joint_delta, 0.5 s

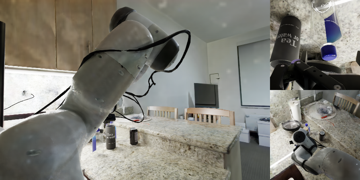R joints -42 39 87 -138 -72 160 31, 346 471 350, 18 54 -82, -94 34 2, 88. Camera -89 -318 567, 71 70 3, 70 -71 -4

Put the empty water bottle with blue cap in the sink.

R558488442524463520536499
